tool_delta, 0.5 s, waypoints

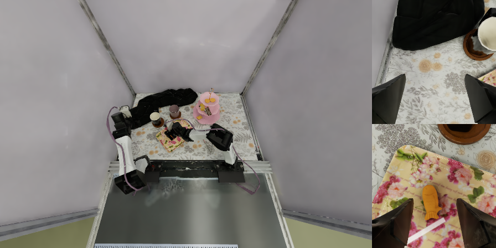R -152 898 428, -75 52 41, 48 0 88, 62. L -393 737 432, -18 59 79, 97 0 22, 83. Camera 961, -1 87 49, 100 2 0

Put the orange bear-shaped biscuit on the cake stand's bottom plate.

R492492508506501496501 L500501500500500499501
